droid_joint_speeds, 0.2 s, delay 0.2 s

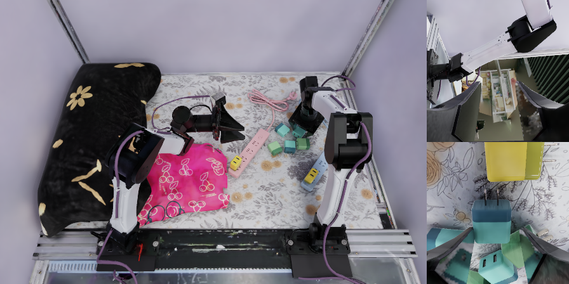R joints 0 121 90 -45 13 37, 427 -321 33, 23 -22 -95, -63 -78 3, 53. L joints -30 119 60 77 62 -111, 295 -59 234, -7 -99 13, 7 12 99, 43. Camera -178 19 964, 51 1 -86, 0 -100 -1

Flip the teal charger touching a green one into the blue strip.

[0.00, 0.01, 0.00, 0.01, 0.00, 0.00, 0.38, 0.00, 0.00, 0.00, 0.00, 0.00, 0.00, 0.49]
